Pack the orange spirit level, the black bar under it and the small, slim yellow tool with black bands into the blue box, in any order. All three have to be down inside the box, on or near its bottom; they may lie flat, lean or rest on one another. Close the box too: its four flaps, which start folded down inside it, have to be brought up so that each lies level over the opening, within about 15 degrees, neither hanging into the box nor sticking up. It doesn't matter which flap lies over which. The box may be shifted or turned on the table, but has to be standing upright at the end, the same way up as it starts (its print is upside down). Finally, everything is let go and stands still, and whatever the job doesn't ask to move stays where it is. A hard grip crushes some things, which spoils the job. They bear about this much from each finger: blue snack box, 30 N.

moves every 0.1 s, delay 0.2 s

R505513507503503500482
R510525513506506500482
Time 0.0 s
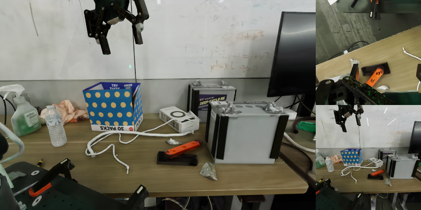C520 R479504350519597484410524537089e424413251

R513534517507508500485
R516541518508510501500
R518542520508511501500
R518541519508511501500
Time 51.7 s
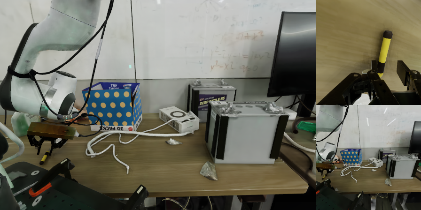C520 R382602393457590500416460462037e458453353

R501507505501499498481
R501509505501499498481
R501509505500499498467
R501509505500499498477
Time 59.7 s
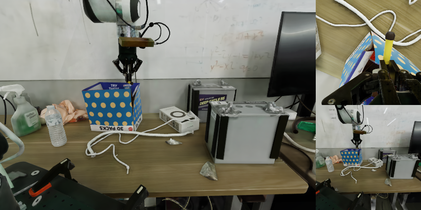C520 R468538434493600507414498449012e469423322

R522525458506487501490
R520531461506487501490
R517534464506487501490
R512539469505487502490
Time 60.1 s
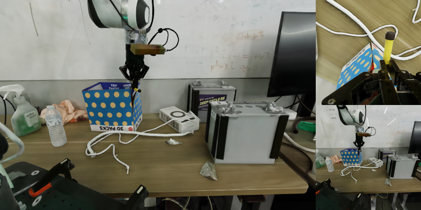C520 R476546423490599510423498437012e472421317

R509543475505488502490
R506546481505488503490
R506549485506488503490
R506551488506488502490
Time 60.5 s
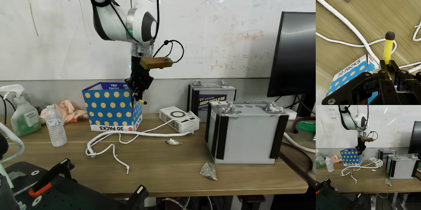C520 R479556416486599511429498429012e477423316

R506551489506488502490
R505552490505489502490
R504549492505489502490
R503549494505490502490
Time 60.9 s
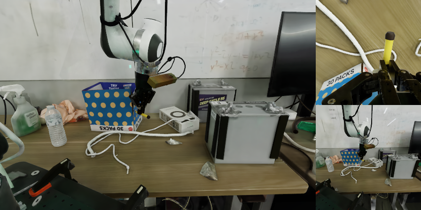C520 R481571413482598512437498422012e485430319

R503549498505491502490
R502548500505493501490
R501544503504495501490
R499538504504496500490
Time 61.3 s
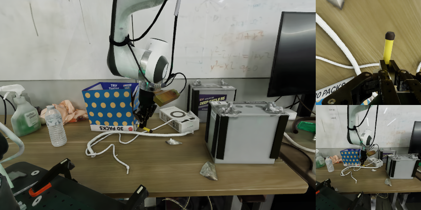C520 R483586410479597511443497418012e492439323

R499530505504497500490
R499524506504497499490
R500518505504498499490
R500514505504498499490
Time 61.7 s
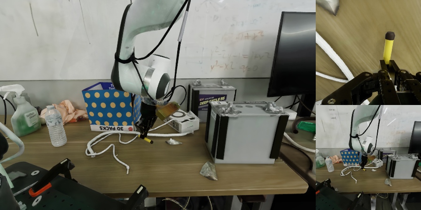C520 R483596409477597511445497416012e495447327

R500511504504498499490
R500508503504498499490
R500508502504498499490
R499507500503498498490
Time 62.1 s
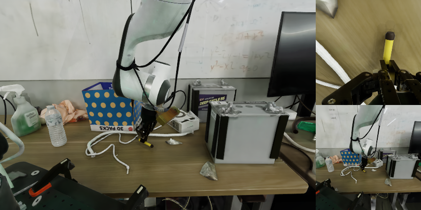C520 R483601410477597512446497416011e496450329

R498508499503498498490
R498505499503499498521
R498504499503499499521
R499503499503499499521
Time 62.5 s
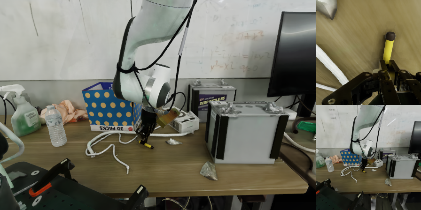C520 R483602410478597511446498416011e496452330

R499502500503500499510
R500500501504499499500
R499499502504499499500
R498499500
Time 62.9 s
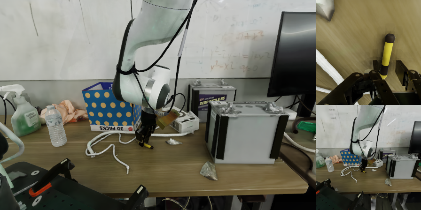C520 R483603409478597512446498416032e496452330

R497499498
R498499497
R499499497
R500498498
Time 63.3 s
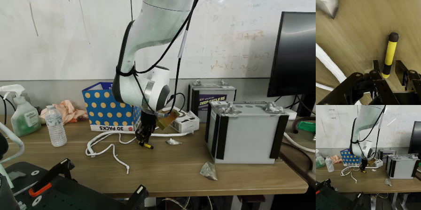C520 R482604410478597514447501415032e496453330

R501498498
R501498499
R501498499
R501498499
R501498499
R501498499
R501498499
R501498499
R501498499
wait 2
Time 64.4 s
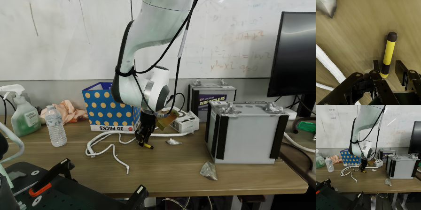C520 R482603410478597515447501415032e496452330

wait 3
R499505502499504500500
R497509504499508500500
R497509504500508500500
R495509505500506500500
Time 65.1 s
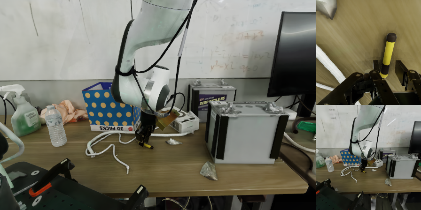C520 R483603409479597514446500416032e496452330

R495507505500504501468
R496506506500503501468
R496505506501503501472
R497505506501503501482
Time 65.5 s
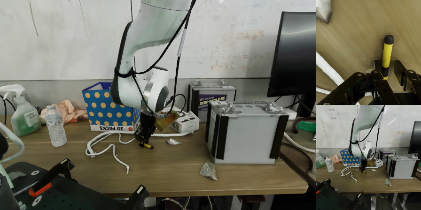C520 R483604409480597514443500418018e495452331

R497506506501502501487
R497505505500501501487
R497505504500501501487
R498505503
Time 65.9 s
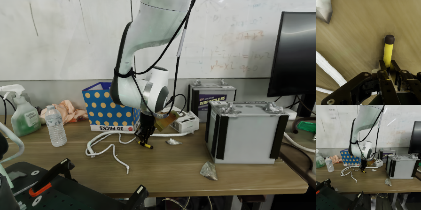C520 R482604410480597515442501419014e495452331

R499505502
R499505501
R499505501
R501482496
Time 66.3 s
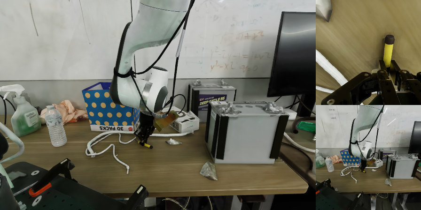C520 R482604410479597516441500419013e495451331

R504459492
R503435492499503499490
R504415489498505498490
R504427483496504497490
R500425482494505495490
R497426482493508495490
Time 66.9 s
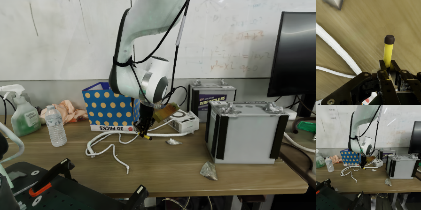C520 R482587414480596520436502423013e492442326

R494420486493510495490
R494414488492512494490
R493413491491513493490
R492415493491514493490
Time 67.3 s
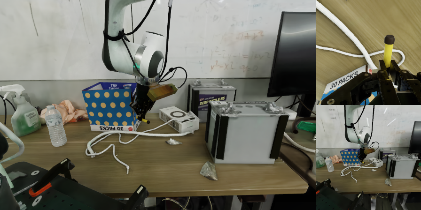C520 R479567418483597519428501430013e482429319

R486423501491515493490
R483431509491515493490
R480445516491514493490
R478457520491513494490
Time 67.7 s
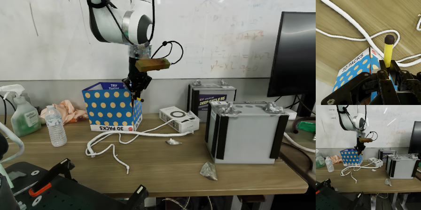C520 R475548422489598516420501440013e472420316

R486472513493509495490
R491482515493508495490
R492488518493509495490
R489490525493509495490
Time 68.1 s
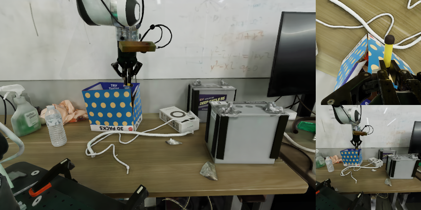C520 R464538431492599513413500451013e465419319

R493493519494507496490
R491496523494506496490
R491497525494507496490
R488498530493508495490
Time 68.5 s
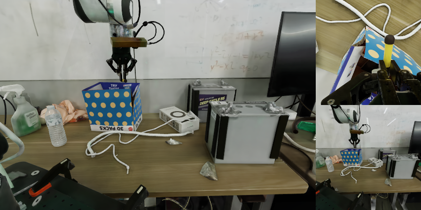C520 R459536438494599510410499457013e464422324

R484497535493508495490
R482497537493509495490
R485497536494508496490
R494497527495507496490
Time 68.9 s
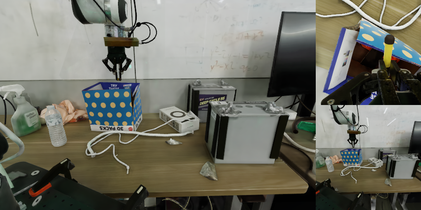C520 R450536448496600507406498465013e463428332

R499497524495506496490
R503495520496505496490
R504494518496505496490
R504493515496504495490
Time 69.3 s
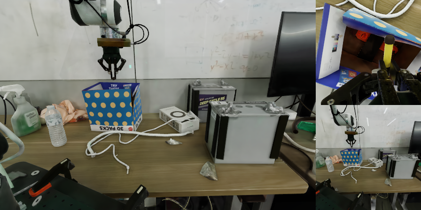C520 R444537456496600504404497470013e461435340

R505493512496503495490
R507493510497503495490
R508493508497503496490
R510492506497503496490
